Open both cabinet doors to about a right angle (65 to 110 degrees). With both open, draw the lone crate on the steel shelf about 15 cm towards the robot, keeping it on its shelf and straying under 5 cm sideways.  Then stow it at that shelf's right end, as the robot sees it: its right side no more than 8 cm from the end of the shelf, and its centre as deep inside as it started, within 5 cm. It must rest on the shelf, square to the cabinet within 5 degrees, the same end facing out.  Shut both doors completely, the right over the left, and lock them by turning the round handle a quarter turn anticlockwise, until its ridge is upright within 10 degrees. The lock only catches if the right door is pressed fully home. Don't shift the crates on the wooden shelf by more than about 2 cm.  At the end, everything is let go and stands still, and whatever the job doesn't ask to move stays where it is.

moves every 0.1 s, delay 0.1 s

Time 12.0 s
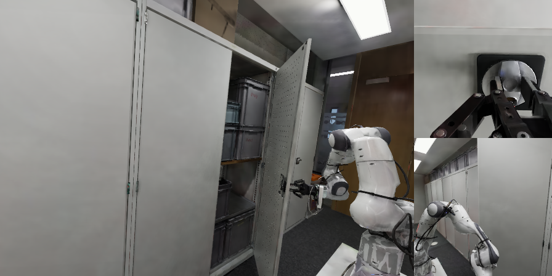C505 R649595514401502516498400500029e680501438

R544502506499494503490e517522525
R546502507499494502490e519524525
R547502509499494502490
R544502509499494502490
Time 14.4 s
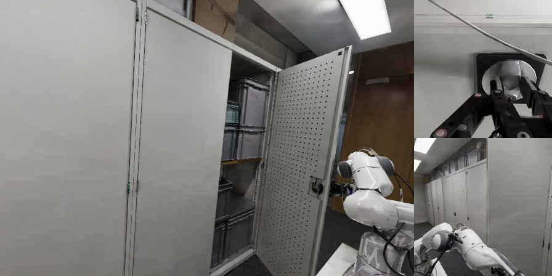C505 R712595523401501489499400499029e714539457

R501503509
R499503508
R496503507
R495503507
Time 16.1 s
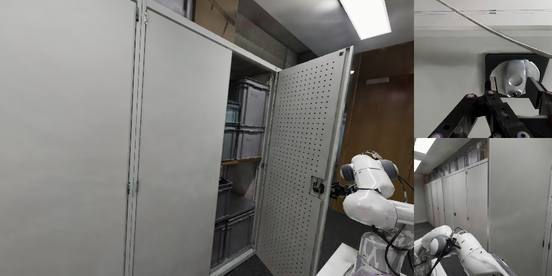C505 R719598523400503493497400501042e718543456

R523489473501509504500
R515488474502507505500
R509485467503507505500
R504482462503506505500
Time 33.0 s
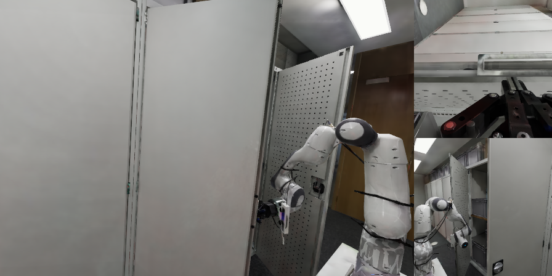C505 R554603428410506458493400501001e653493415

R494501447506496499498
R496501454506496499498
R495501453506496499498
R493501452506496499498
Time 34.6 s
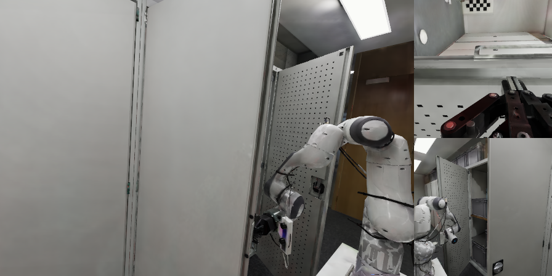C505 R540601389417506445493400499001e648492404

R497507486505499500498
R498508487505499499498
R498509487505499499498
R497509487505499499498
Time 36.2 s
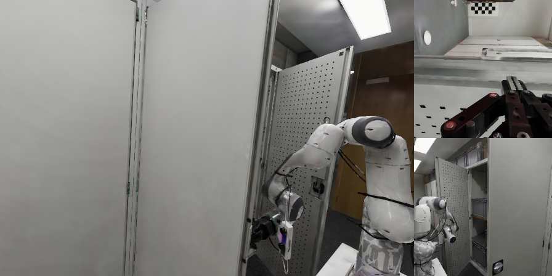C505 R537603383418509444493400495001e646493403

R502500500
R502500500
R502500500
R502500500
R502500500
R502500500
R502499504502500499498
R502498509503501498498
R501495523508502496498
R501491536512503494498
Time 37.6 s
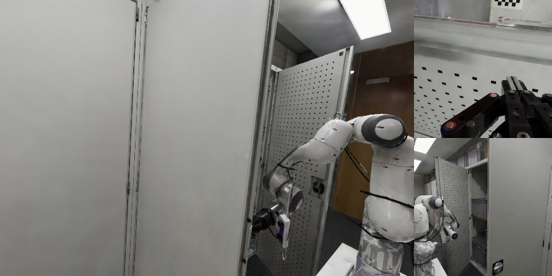C505 R539604396417526450483404478001e653490399

R508481545515501491510
R508483541514501491507
R508482544514501491505
R509482546515501491507
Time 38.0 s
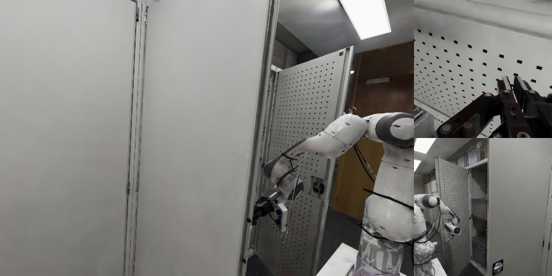C505 R542601408419541457475411462012e661488393

R508483542514501492505
R508482544514501492508
R508482546515501492508
R507483542514501492505
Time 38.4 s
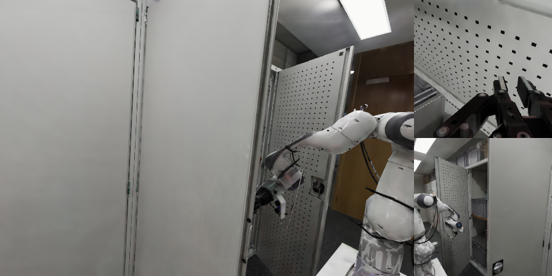C505 R546598420423554465468421448024e666487390

R507483544514502492507
R508483546515502492507
R507484543514502493507
R507483545514501493508
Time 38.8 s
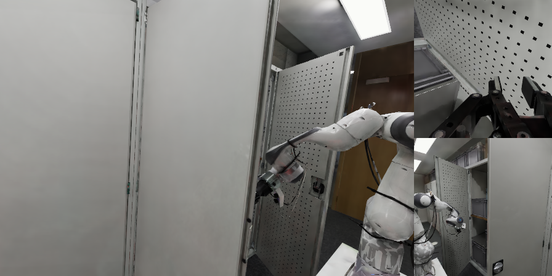C505 R549596433428565475462434435033e668487387

R507483547515501492507
R506485544514501493505
R503486546513501494507
R502488548513501494507
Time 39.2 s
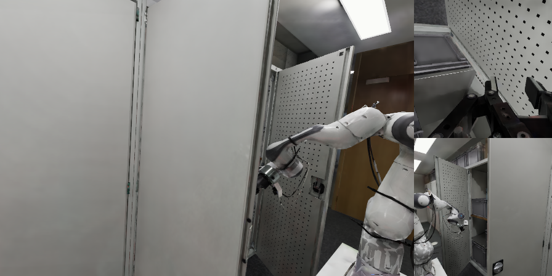C505 R552593445433573487458448426042e669487386

R500490549512501494505
R496492552511500494506
R493496554511499494507
R490498557510499495505
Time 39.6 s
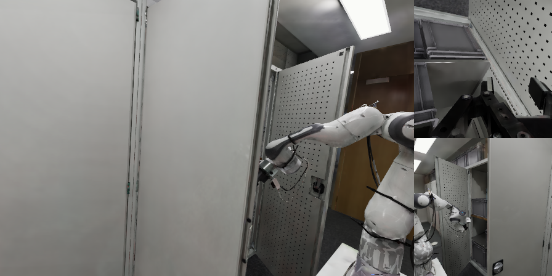C505 R555590458438578497456462419052e668487388

R490500545507500496500
R489501546507500496506
R489501549508499496506
R489500554509499496505
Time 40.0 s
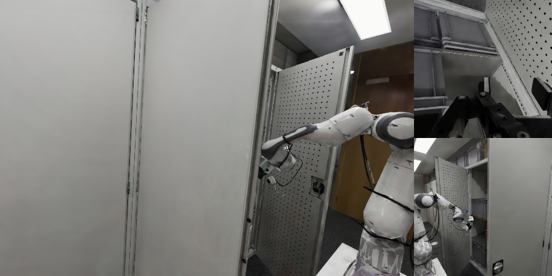C505 R555590470441581504456472414059e664487393

R490500545506500497500
R491500548507500497507
R491500551508499496506
R491500557509499496500
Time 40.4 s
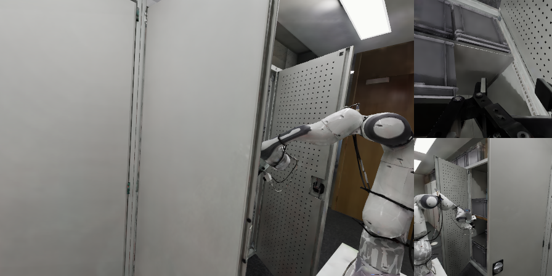C505 R554590481444582510457482411066e661488399

R491500547507500497500
R491501549507500497507
R492501552508500496507
R492500558510499496505
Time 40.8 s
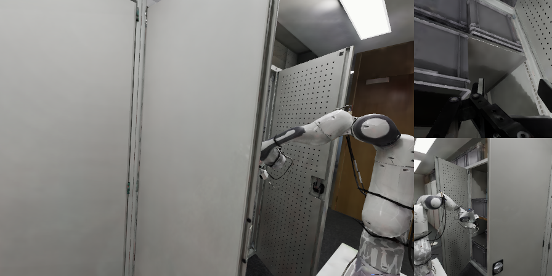C505 R553590493447583516459492409072e658489405

R492500548507500497500
R492501550507500497506
R492501553508500496506
R493500556510500496505
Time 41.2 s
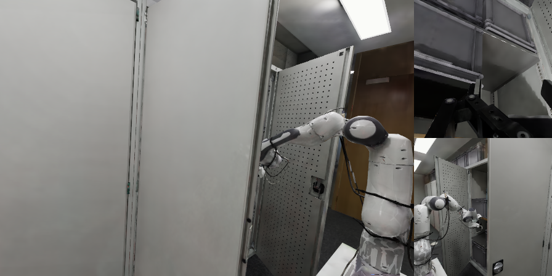C505 R552590504450584523461501408078e655492411

R493501549508500497500
R492502544507500498505
R492502540506500498505
R493501537506500498505
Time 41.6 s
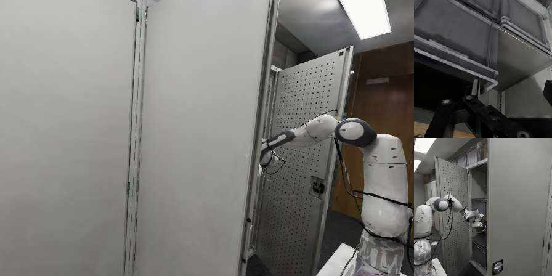C505 R552589516452583529462510408083e652494417

R494501534505500498500
R494501530505500498500
R494501527504501498500
R495501522503501498500
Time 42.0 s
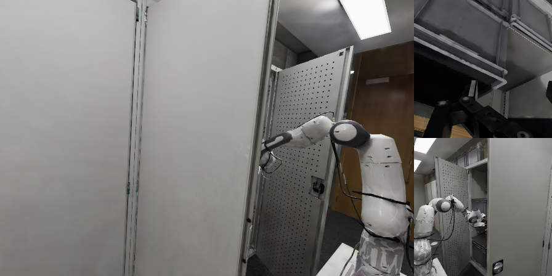C505 R551590522453582532464515408086e651496420

R495500520503501499500
R495500519503501499500
R495500520503501499500
R496501521503501498500
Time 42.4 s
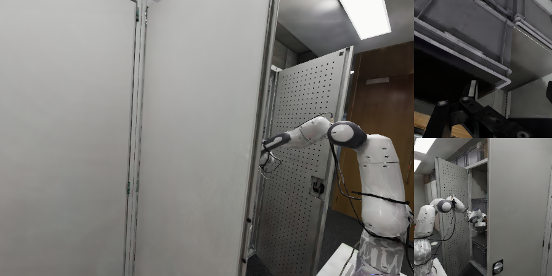C505 R551589525453582533464517408086e650497422

R496501519503501498500
R496501516
R496501513
R496501512
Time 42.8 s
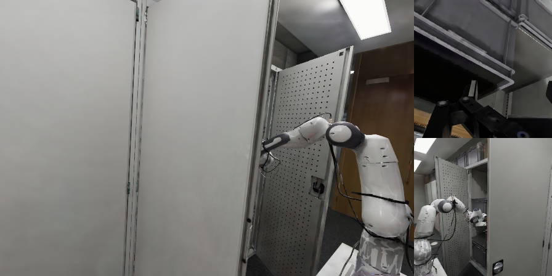C505 R551589527454582534465519408086e649498423

R496501512
R497501510
R497501507
R498501504
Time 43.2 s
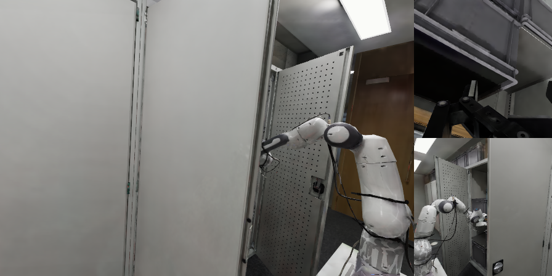C505 R550590530455582536464520409086e648498424

hold
hold
R501499499
R502499499
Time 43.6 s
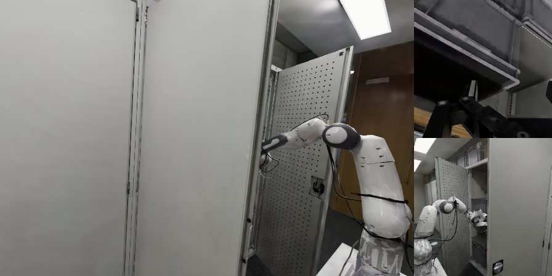C505 R550590531455582536464520409086e647499425

R502499498
R502499498
R502499498
R502499498
R502499498
R502499498
R502499498
R502499498
R502499498
R502499498
R502500498
R502500498
R502501499
hold
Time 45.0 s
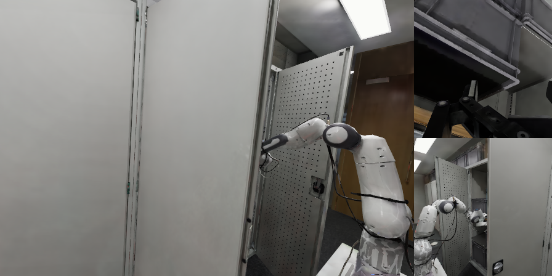C505 R550590530455582536464520409086e647499424

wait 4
R497503503
R493506504501500501500
R484515510502500502500
R475525517503500502500
R466534521503499503500
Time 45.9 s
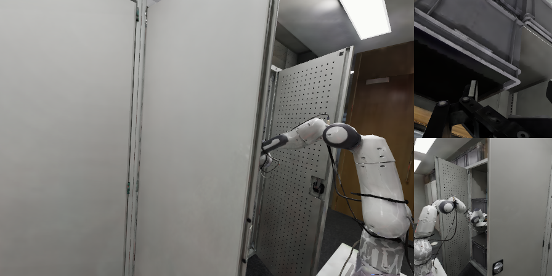C505 R550591531455581537463521409086e647500425

R458539526503499503500
R456538528504499503500
R455537530504499503500
R455536531505499503500
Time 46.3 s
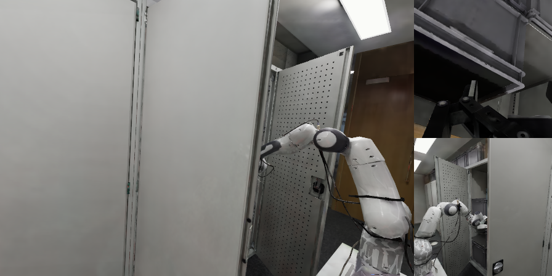C505 R543600535453580539463522410086e641506431

R457534532505499503500
R457535533505499503500
R458535532505499503500
R460533531505499502500
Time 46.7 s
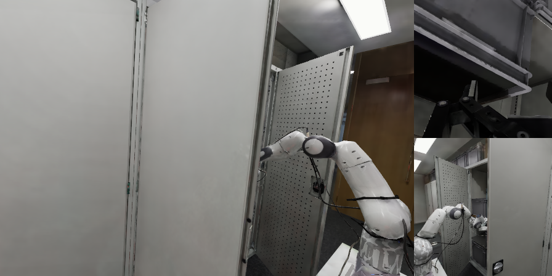C505 R533609541451577541462523410086e634516438

R467526526505499502500
R470522523505499502500
R473519520504499502500
R476517519504499501500
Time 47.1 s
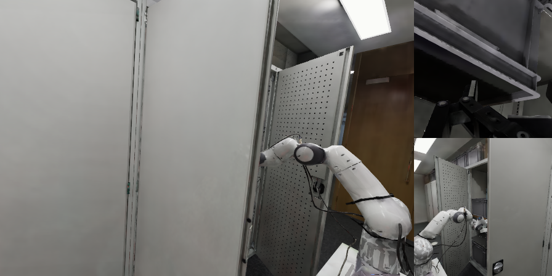C505 R527616546449575543462525411086e629525443

R478515517504499501500
R480514515503499500500
R482513513503499500500
R483513512
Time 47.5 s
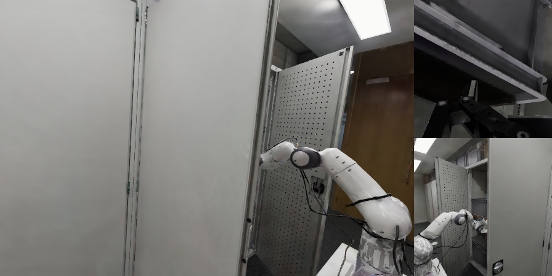C505 R523619549449574544462526411086e626531445

R484513511
R485513511502500500500
R486512510
R488511508
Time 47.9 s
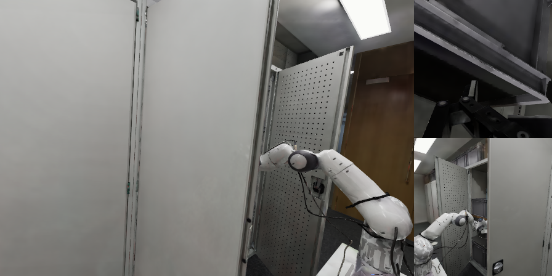C505 R521621550448573544462527411086e625534445

R490509506
R491507505
R492507505
R492506505
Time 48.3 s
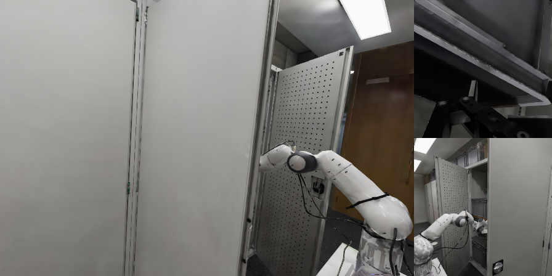C505 R520621551448573545462528412086e624536446

R493506504
R495505503
R497502502
hold
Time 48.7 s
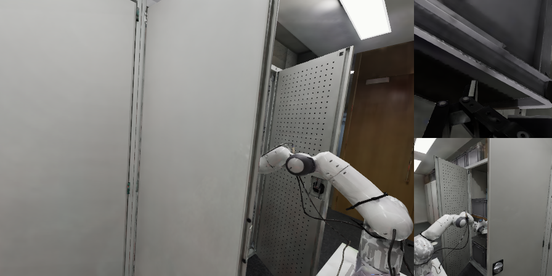C505 R518623552448573545462528412086e622539446

R501498501
R501498500
R501499499
R502500498
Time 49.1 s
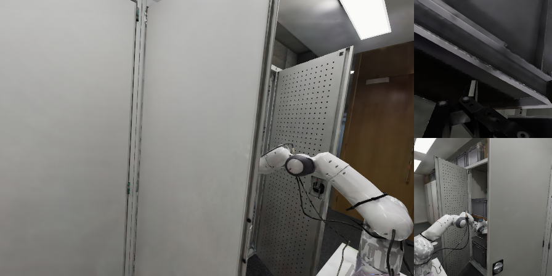C505 R518623553448573545462528412086e622540446

R502500498
R502500498
R502500498
R502500498
R502500498
R502500498
R502500498
R502500499
R501499499
R501498499
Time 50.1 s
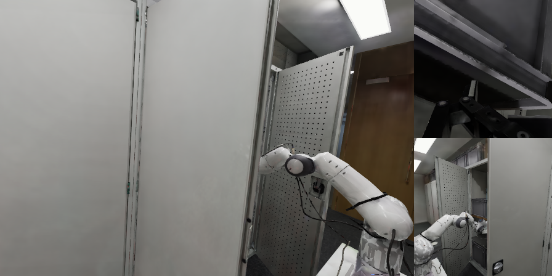C505 R518623552448573545462528412086e622540446

R501498499
R501498499
R501498499
hold
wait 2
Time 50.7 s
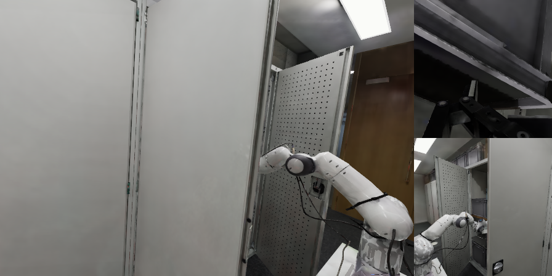C505 R518623552449573545462528412086e622539446

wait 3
R497502502
R493505505501499501500
R486512509
R480518514
R475523518
R472526520500500501500
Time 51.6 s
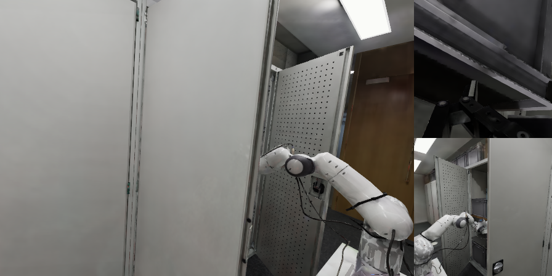C505 R517625553449573545462528411086e622541447

R472525520
R473524520500501501500
R475522518500501502500
R476522517500502502500
